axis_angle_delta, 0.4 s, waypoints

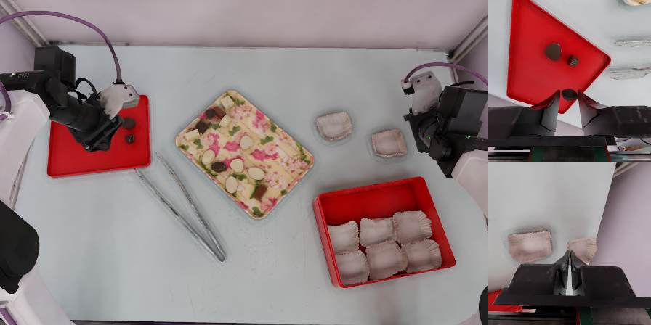R 478 -416 73, 62 -25 -74, 18 -87 45, 2. L 451 338 64, 17 -21 -96, -78 -63 -1, 36. Camera 161 0 750, 33 1 -94, 2 -100 0

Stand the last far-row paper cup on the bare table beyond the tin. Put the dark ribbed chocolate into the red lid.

right position: 0.0 0.0 -2.0; rotation: 0.53 -0.44 -0.72 0.2; gripper: 0.0
left position: 0.3 -0.4 -2.0; rotation: -0.05 0.99 0.11 0.2; gripper: 2.5
